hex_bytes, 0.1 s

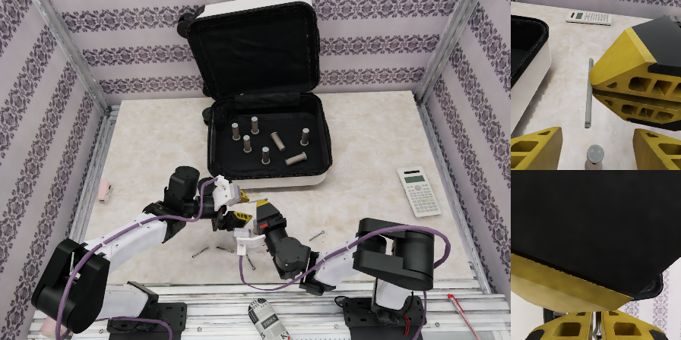R -20 804 408, -37 0 93, 0 -100 0, 3. L -58 823 405, 91 39 14, 17 -5 -98, 45. Camera 977, -4 84 54, 100 4 0

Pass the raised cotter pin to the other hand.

800800800800800800FFF8047F97FF80E7FE800856
